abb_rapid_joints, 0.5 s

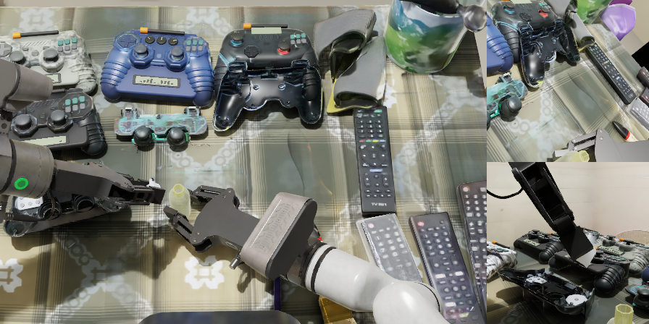R joints 6 111 -126 -91 -103 -20 118, 359 47 27, 53 77 -35, 82 -57 0, 27. L joints -28 -93 82 93 94 90 -177, 339 82 121, 12 -73 -67, -61 -59 53, 18. Camera 12 6 873, 43 -4 -90, -3 -100 3
T_ROB_R: MoveAbsJ [5.9,111.1,-125.5,-91.1,-102.5,-20.5,117.9], vmax, fine, tool0;
T_ROB_R: g_MoveTo 26.6;
T_ROB_L: MoveAbsJ [-27.9,-93.1,82.2,93.2,93.6,89.8,-177.1], vmax, fine, tool0;
T_ROB_L: g_MoveTo 17.8;

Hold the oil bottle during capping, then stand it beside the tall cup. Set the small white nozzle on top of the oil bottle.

T_ROB_R: MoveAbsJ [7.2,109.5,-127.4,-91.0,-102.0,-18.2,119.4], vmax, fine, tool0;
T_ROB_R: g_MoveTo 0.0;
T_ROB_L: MoveAbsJ [-16.8,-103.1,83.0,94.8,95.7,77.8,-130.3], vmax, fine, tool0;
T_ROB_L: g_MoveTo 0.0;
